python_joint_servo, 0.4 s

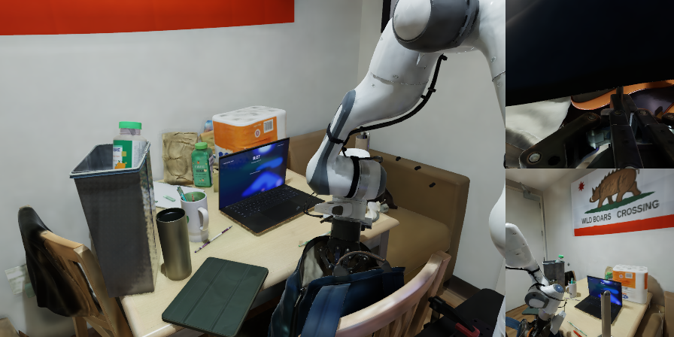R joints -12 29 2 -135 27 140 -160, 400 -13 17, -27 38 -89, -83 -56 2, 7. Camera -93 531 621, 80 -48 -36, -53 -85 -4
arm.servo_j([-0.210, 0.498, 0.031, -2.351, 0.475, 2.439, -2.790])
arm.gripper.move(0.007)

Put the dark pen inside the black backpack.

arm.servo_j([-0.297, 0.544, 0.103, -2.332, 0.438, 2.489, -2.772])
arm.gripper.move(0.000)
